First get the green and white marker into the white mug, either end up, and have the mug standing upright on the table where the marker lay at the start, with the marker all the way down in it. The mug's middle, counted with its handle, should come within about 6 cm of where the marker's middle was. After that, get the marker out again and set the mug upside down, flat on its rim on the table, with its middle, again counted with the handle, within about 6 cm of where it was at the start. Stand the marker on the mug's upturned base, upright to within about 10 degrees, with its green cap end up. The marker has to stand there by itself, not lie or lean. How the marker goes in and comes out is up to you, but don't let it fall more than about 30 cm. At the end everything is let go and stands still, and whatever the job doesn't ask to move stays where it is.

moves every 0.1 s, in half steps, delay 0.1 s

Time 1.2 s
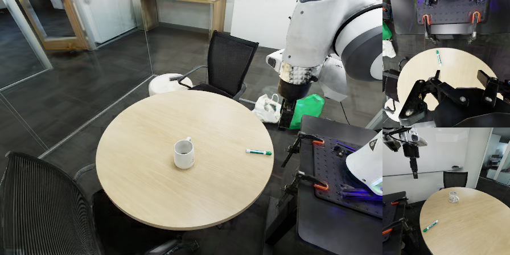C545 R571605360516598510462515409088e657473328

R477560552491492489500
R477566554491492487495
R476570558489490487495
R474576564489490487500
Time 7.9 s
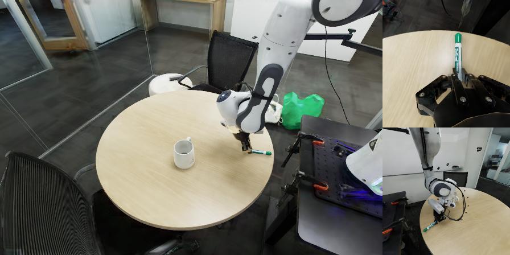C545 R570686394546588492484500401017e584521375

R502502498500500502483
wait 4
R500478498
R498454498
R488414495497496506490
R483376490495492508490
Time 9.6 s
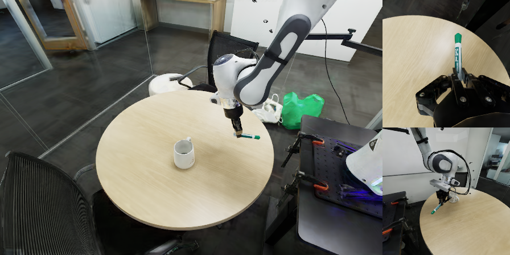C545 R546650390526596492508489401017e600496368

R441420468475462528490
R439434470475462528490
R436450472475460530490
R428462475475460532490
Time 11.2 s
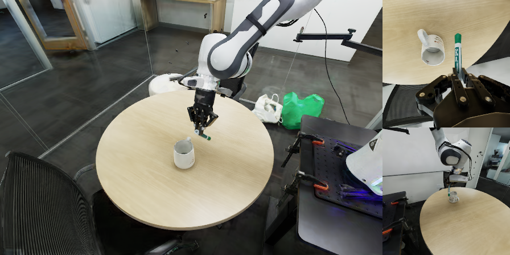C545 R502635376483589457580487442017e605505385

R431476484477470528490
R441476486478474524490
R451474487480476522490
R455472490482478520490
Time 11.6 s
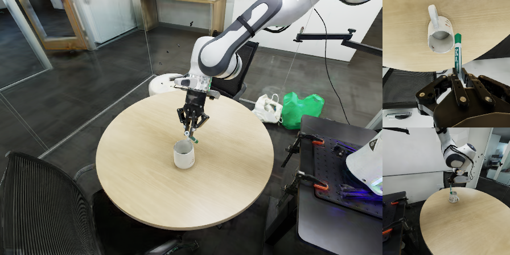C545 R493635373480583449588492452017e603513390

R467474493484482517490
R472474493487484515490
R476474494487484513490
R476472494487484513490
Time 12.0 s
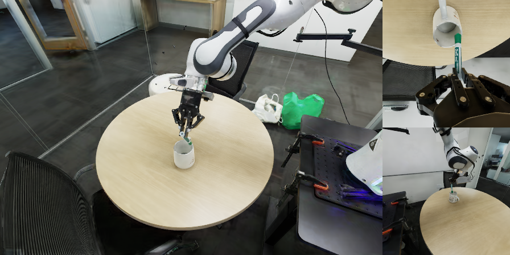C545 R489635372478580445590495457017e602517393

R478472496489486513490
R480472498489486513490
R480474496489486513490
R484474497489486511490
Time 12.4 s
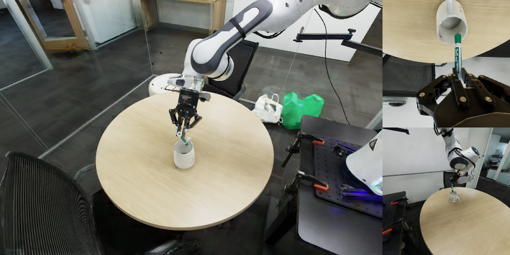C545 R486634371478578442592497461017e601520394

R488474499491488509490
R492474499491490507490
R494474501493490507490
R496474500493490507490
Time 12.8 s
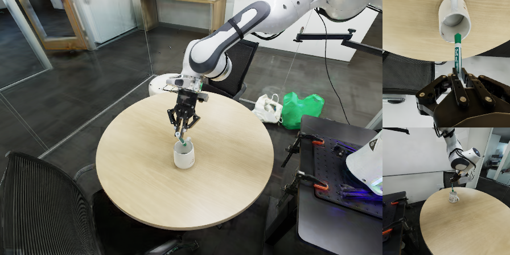C545 R485634371477577441593498462017e601521394

R498476500493492505490
R498478502493494505490
R500486502496496504490
R500492500
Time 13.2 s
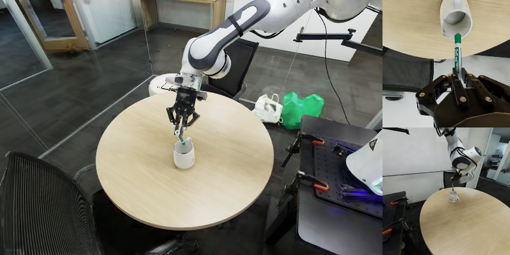C545 R485631372478576438594500466017e601522395

hold
R498500496
hold
hold
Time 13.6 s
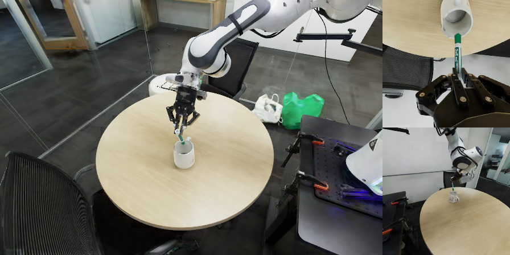C545 R485631371478575437594500466017e601522395

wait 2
R500514502
R500528502
R501554506
R503578512
R502598518
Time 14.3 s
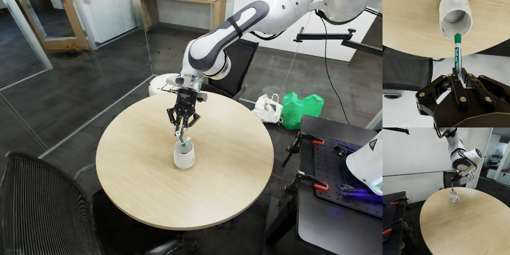C545 R486634371478574436594499466017e601524396

R498608524
R494584522506502503490
R490578521506502503490
R492574523508502503490
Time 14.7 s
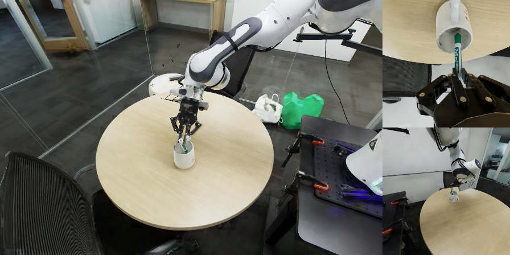C545 R487647373478573435594498466017e599532398

R492570523510500501490
R492566521510500501490
R490550517510500501490
R491532513508500501490
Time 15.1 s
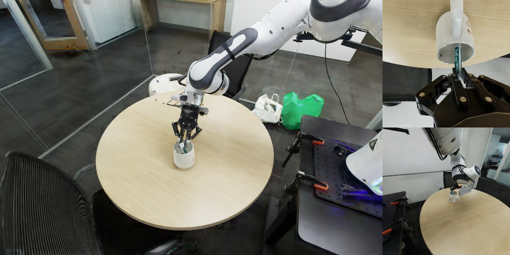C545 R488655374478573435594498466017e598538398

R491520511508500501521
R493514511510500501521
R495514512510500501521
R497514510510500501512
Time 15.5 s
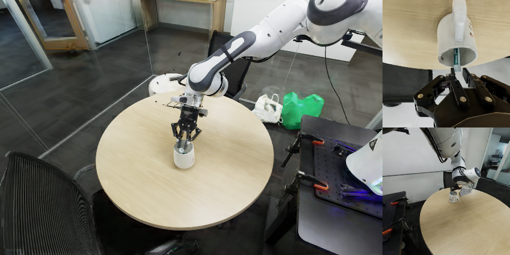C545 R487656375478573435594498466035e597539398

R497512508508500501500
R500508504
R500504502
hold
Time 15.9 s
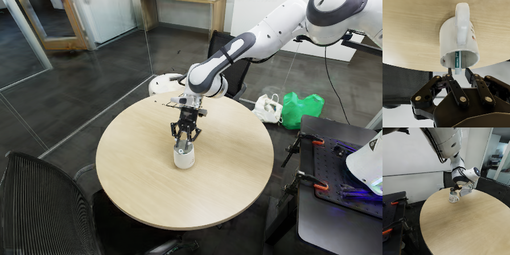C545 R486658376477575438594500466038e596539398

hold
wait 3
R504476504
R505452507
R503426514505506494500
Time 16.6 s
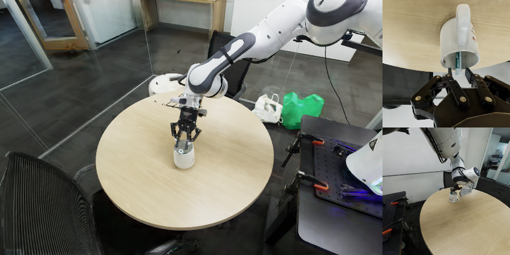C545 R486657376477575438594501466038e597538397

R504404518509508493500
R506414517517514488500
R511430515524518482500
R509462515530522477500
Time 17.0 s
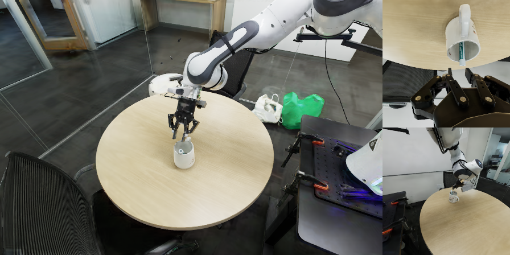C545 R483646380476580445591500460038e596530394

R506488517537526473500
R500502518539528473500
R498506518538526475500
R503502514530522481500
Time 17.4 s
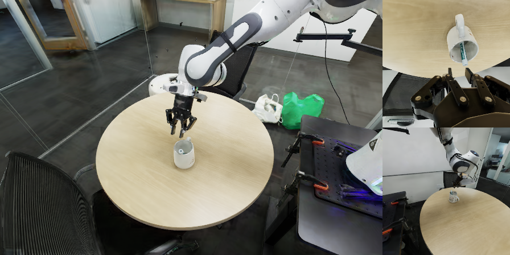C545 R481645383480591463585497448038e592522386

R504500516526520484500
R506500519524520484500
R508502519519516486500
R507502515517514488500
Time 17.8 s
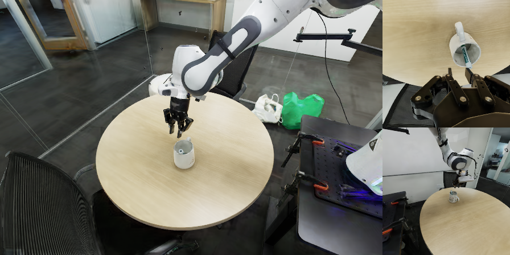C545 R480646385484596476580499440038e587519379

R501502512515514489500
R501502512513512491500
R499502510511510491500
R501500508509508493500
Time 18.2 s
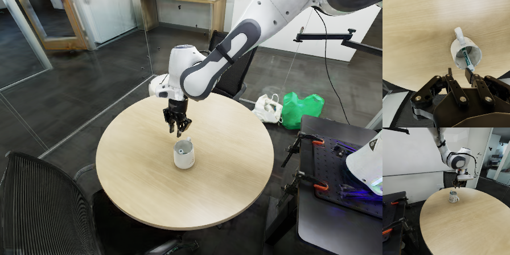C545 R479646386487598484577500436038e585518374

R503500506507506495500
R508500503502504496500
R510500503
R510500503
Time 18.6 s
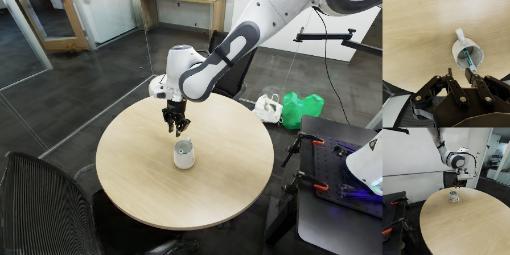C545 R479646387487598487576501435038e584518373

R510500501
R508500499
R508500499
R508500497
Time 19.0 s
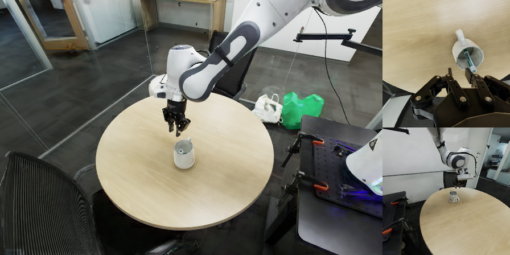C545 R479646387487598487575501434038e584518373

R508500497
R508500497
R508500497
R506500499
R504498498
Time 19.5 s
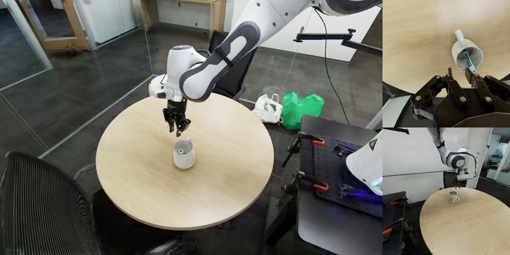C545 R480646387488598487575500434038e584518373

hold
hold
hold
hold
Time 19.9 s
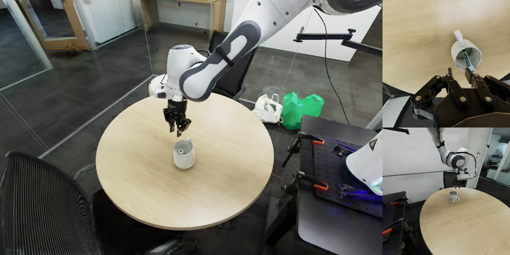C545 R480646387489598487575500434038e584518373

hold
R500514500
R500528500
R500550500500498500500
R496568502
R490580501
R482584502500498504500
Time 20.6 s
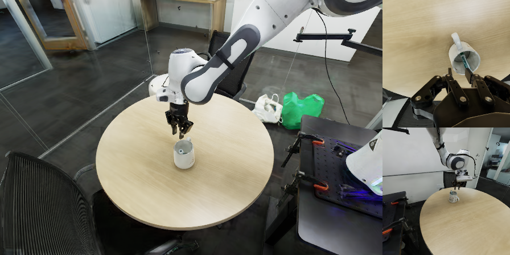C545 R483651387491599486575498434038e584519373

R474580504501498506500
R467574505501498508500
R463566505501498508500
R463560505501498508500
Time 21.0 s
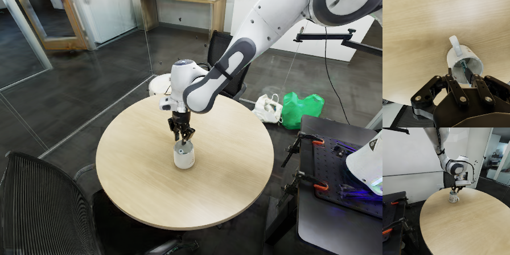C545 R485661386492599486575496434038e582525375

R465554507503498508500
R465550507503498508500
R467540507503498508500
R467530507503498508500
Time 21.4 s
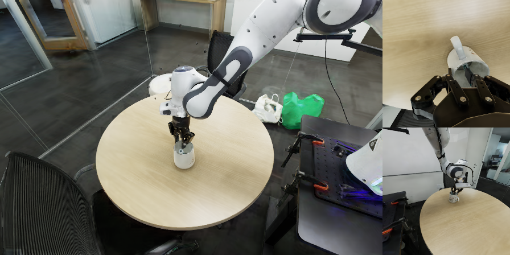C545 R484666386492599486575496434038e580529375

R469524507501498508462
R469520505501498508462
R471518505501498508465
R474520504501498506475
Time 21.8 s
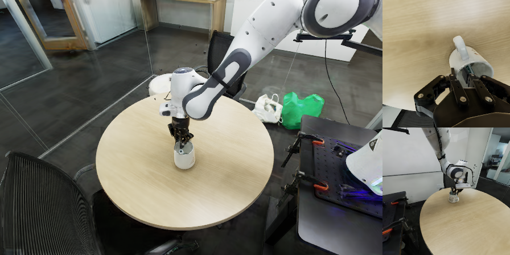C545 R483666387491599486575497434019e580530375

R480520500502496504486
R488520497500496502493
R492520497500498502493
R494520497500498502493
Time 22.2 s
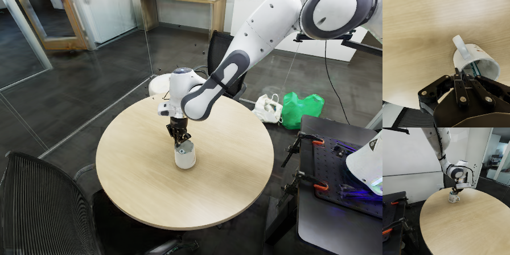C545 R481666387490599487576499435007e579531375

R496520498
R496520498
R496520498
R496520498
R496506500
R496492500
R504472498
R514452499500494502493
R536442499500490502493
R560434502500486502493
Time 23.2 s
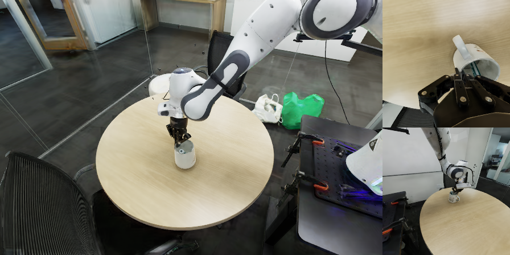C545 R481666387490599487577500436007e580531375

R588434502498482500493
R606440502498478500493
R600446499498480500493
R605452496500480502493
